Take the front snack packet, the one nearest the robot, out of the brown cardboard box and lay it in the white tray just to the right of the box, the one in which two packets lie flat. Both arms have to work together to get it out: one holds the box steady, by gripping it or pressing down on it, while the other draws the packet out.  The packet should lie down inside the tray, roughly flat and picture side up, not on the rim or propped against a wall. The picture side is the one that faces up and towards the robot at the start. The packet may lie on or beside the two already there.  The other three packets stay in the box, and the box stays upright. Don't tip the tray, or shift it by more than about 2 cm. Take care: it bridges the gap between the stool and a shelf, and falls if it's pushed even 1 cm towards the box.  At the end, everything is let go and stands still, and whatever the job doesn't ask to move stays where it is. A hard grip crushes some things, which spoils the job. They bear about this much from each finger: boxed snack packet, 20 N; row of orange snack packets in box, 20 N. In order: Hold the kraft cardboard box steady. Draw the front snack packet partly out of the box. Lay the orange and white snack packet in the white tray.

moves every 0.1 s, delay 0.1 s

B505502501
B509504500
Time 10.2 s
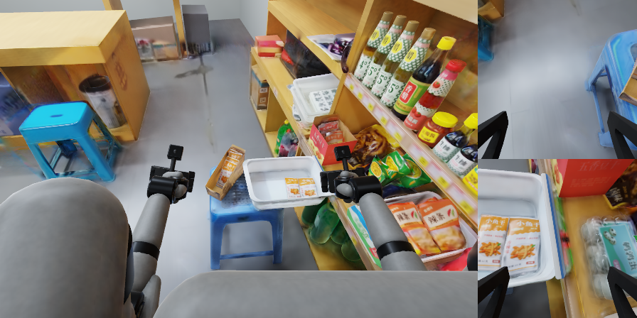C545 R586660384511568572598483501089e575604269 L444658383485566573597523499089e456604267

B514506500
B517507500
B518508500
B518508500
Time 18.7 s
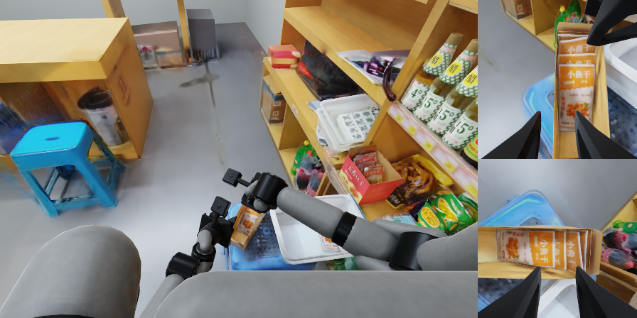C545 R511658363488586549547461579031e572592284 L494667350545545577586501449030e453607236

L501502497
L502502497
L502502497
L502502498
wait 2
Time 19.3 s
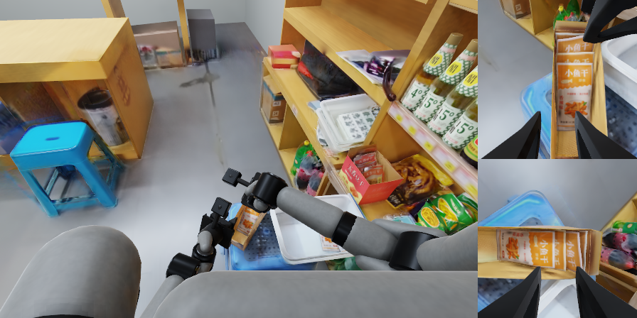C545 R511657363488586549546461580031e571592285 L494667350546545577586501449030e454608236

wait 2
R499509501 L499511502
R498517502 L498521504
R498521502 L497525506
R498521502 L498519512
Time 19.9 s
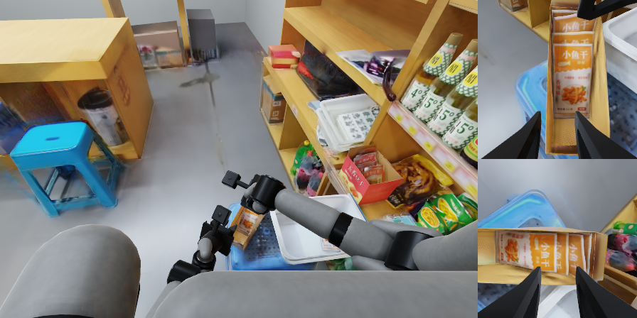C545 R510663363488587549545461580031e569592285 L494678347546547575585500448030e456608238

R498521503 L498515512
R498520503 L497514509
R499511502 L498507507
R499509502 L499504506
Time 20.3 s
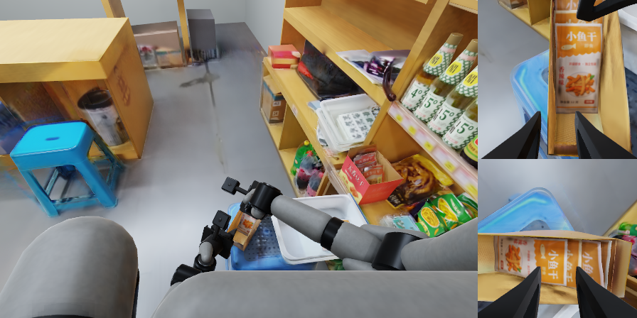C545 R510671364488587548545462581031e565593285 L494685349546547575585500448030e459609243

R499510504 L498503506
R501513502 L497505504
R501508501 L498503504
R501505503 L498502503
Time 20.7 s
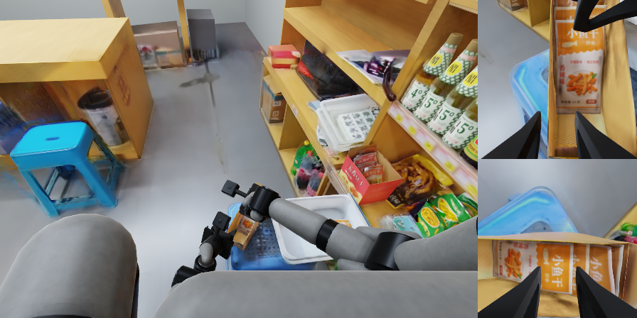C545 R509675365488587548545462581031e563594285 L494685350547545576585501448030e460610244

R501504505 L499502501
R503505504 L498502501
R503505504 L498502501
R503504505 L498502501
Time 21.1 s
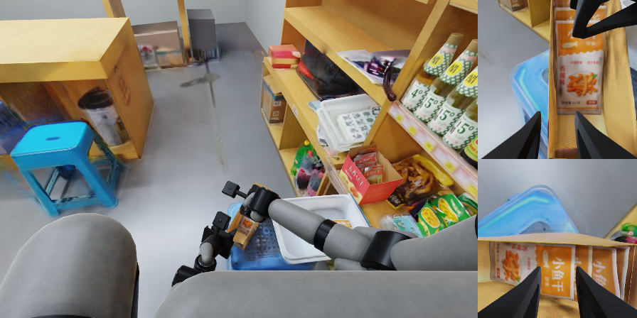C545 R510676366488587548545462580031e562594285 L494685350547545576585500448030e460610245

R503504505 L498502501
R502502503 L498502501
L498502501
L498502501
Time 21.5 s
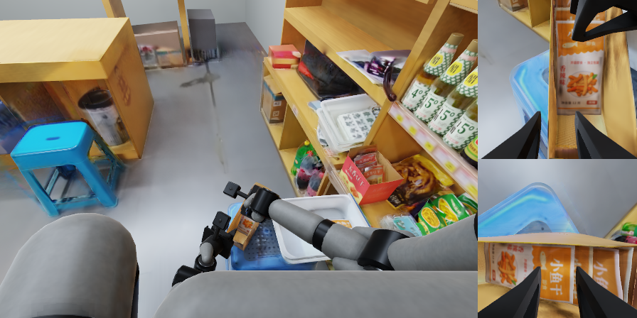C545 R511678367488587548546462580031e561594286 L494685350547545576585500448030e460610245

L498502501
L498502501
L498502501
L498502501
L498501500
L498501500
L498501501
L498501501
L498501500
L498501500
R500501502500500499500 L495501502500500500486
R501502504 L492501503499500500486
R501503503 L490501504499499501492
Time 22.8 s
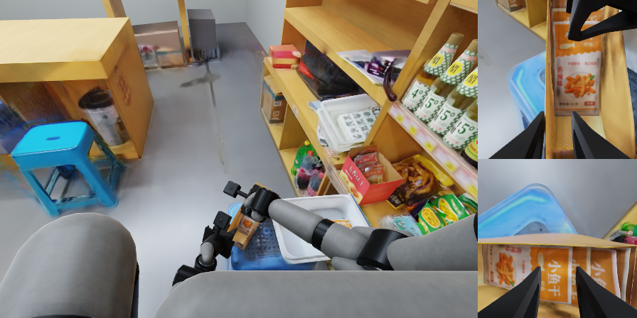C545 R510678367489587548546461580031e560594286 L494685350548544576585500447016e460610245

R502501503 L492501503
L494502501
L495502500
L494501500
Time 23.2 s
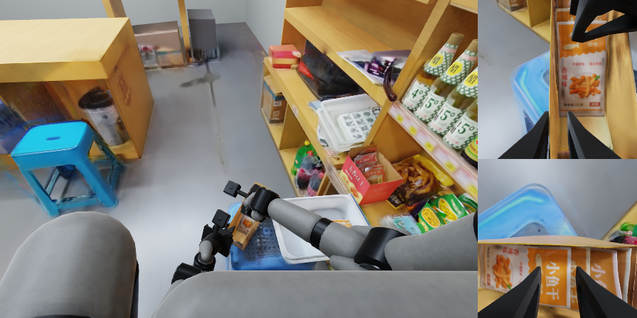C545 R511678368489587549546461580031e559593287 L494685351548545576585500447016e460610246

L494501500
L495501500
L495501500
L495501500
L495501500
L495501500
L495501500
L495501500
L495501500
L496499500
L496497499
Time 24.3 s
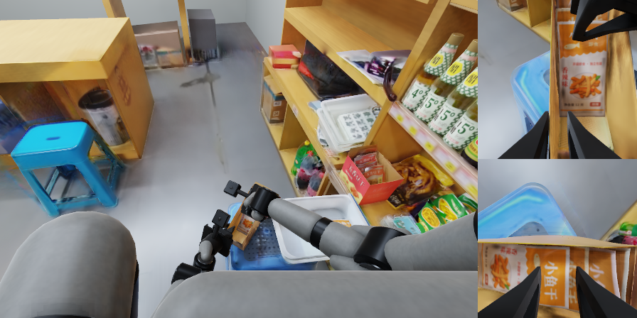C545 R511678368489587549546461580031e559593287 L493685351548545575585500447016e460610246

L497497500
L498497501
L500496502
L500496502
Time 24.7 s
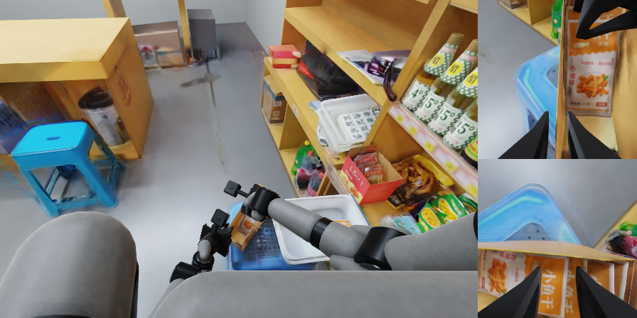C545 R511678368489587549546461580031e559593287 L492685351547546575585500447016e459609246

L500496503
L499496503
L500496502
L500497502
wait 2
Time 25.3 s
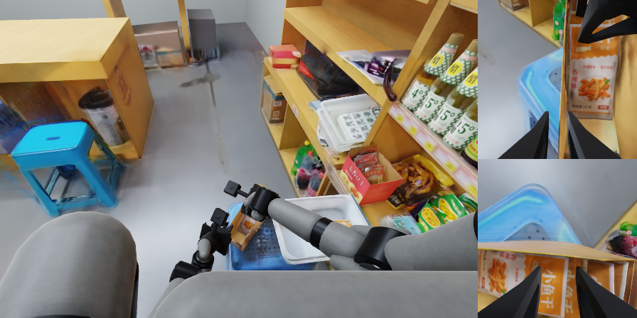C545 R511678368489587549546461580031e559593287 L492684352547545576585501447016e459609246

hold
L500500500501500500484
L500500500501500500484
hold
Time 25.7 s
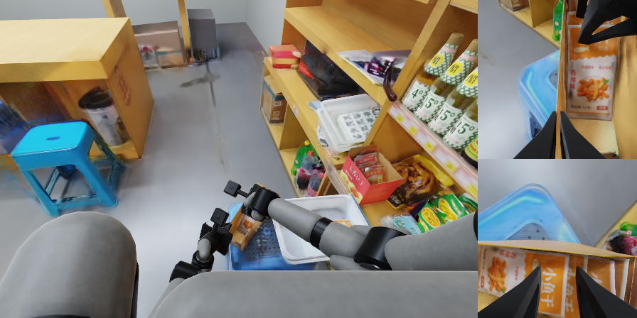C545 R511678368489587549546461580031e559593287 L492684352547545576585501447002e459609246

hold
hold
hold
hold
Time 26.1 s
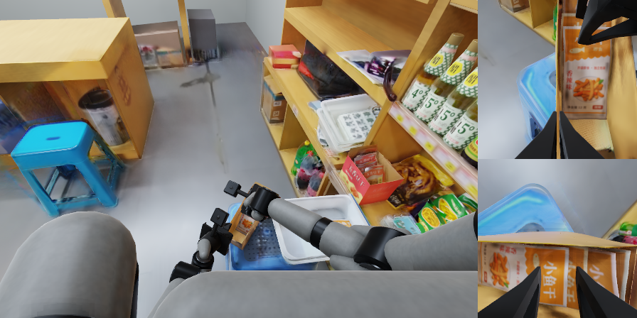C545 R511678368489587549546461580031e559593287 L492684352547545576585501447002e459609246

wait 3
R501502501
R501505502
R502506502
R502505502
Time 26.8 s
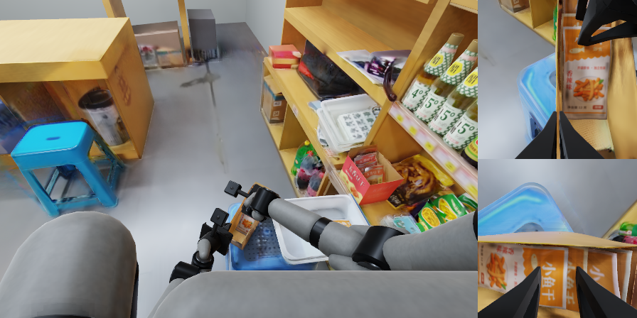C545 R511679369489586549546461580031e559593287 L492684352547545576585501447002e459609246

R503504501
R503503500 L502499500
R503502500
R504502500
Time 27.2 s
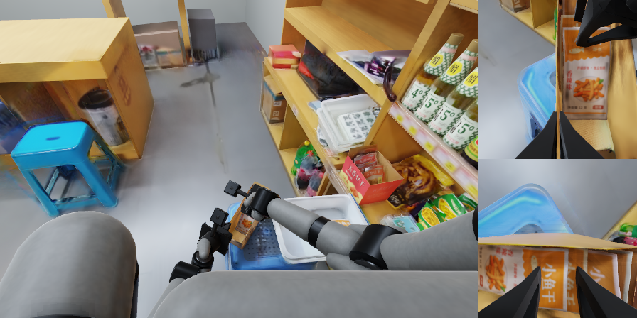C545 R511680370489586549546461580031e558593287 L492684352547545576585501448002e459609246

R503502500
R502502500
R503502500
R504502500
R503502500
R502501500
R503501500
R503501500
R503501500
R502501500
R502502499499500500495
R502502499499500500495
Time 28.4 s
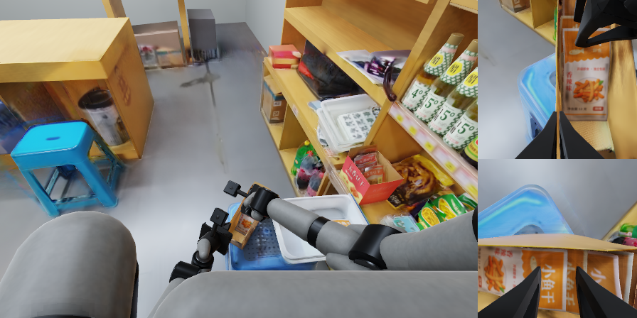C545 R511680370489586549546461580029e557593288 L492684352547545576585501448002e459609246

R502503498499500500492
R502503498499500500492
R503503498500500500492
R503502499500500500492
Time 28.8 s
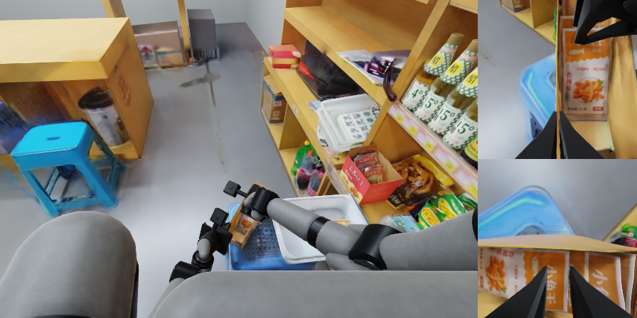C545 R510680369488587549546462580019e557593288 L492684352547545576585501448002e459609246

R503502499500500500493
R503502499500500499494
R503502499500501499495
R503502499
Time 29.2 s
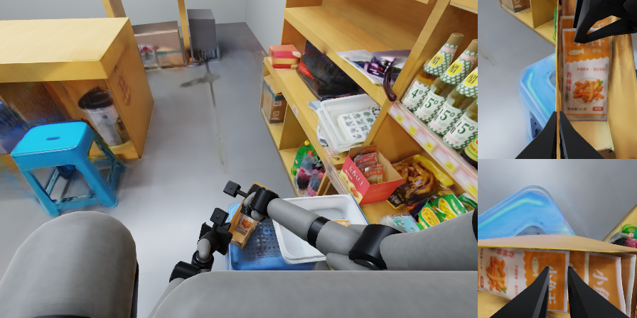C545 R510680370488586549546461580015e558593288 L492684352547545576585501448002e459609246

R503501499
R503501500500500500506
R502501500
R503501500
R503501499
R503502499497500501514
R503502500495500502500
R503503499496501501496
R504502499498501500492
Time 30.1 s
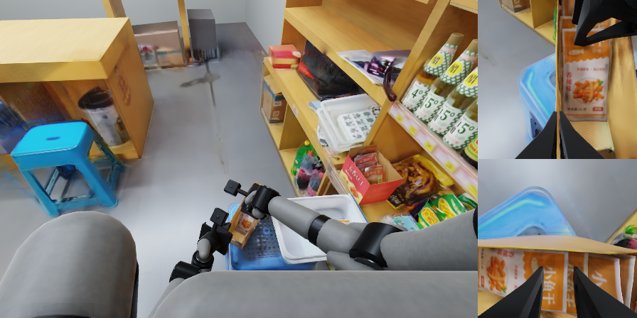C545 R510680370486587546546464581023e558592288 L492684352547545576585501448002e459609246

R503503498499501500493
R502502499
R502502499
R502502499
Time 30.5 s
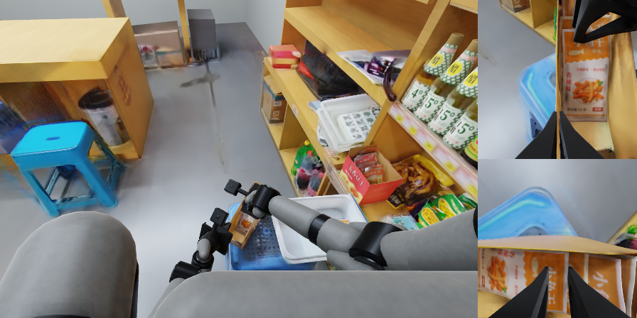C545 R510680370486588546546465581017e558592288 L492684352547545576585501448002e459609246

R502502498
R502502499
R502502499
R503502499
R503502499
R502502499
R502502499
R502502499499500500495
R502502499499500500495
R503502499
R504502499500501499506
R504502499
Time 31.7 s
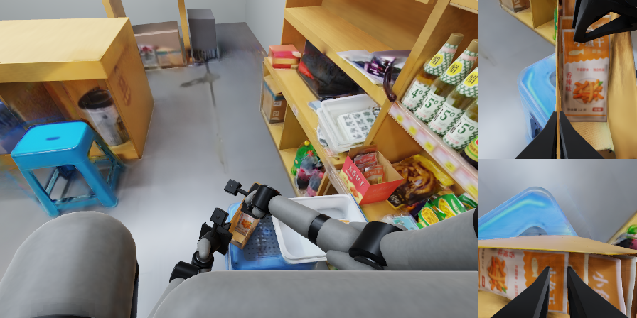C545 R510680370486588546546465581015e558592288 L492684352547545576585501448002e459609246

R502502499
R502501499
R502502499
R502501499
R503501499
R503501499
R502501499
R503501499
R502501499
R502501499
R503501499
R502501499
R502501499
R502503498
R501504497
R500504496
R500506495
R499505493
R498504490
R496502488497500501500
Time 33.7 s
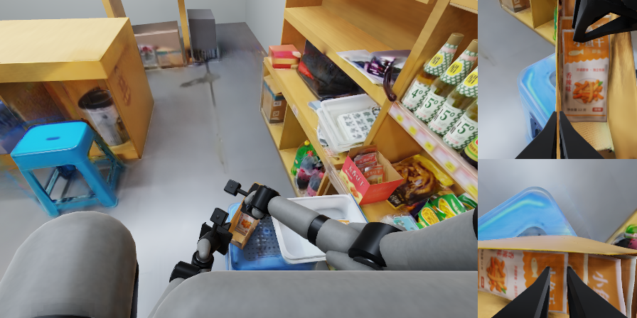C545 R510680370486587547547464581015e558593288 L492684352547545576585501448002e459609246

R496500487496500501500
R495500487496500502500
R493500486495499503500
R493500486493499503500
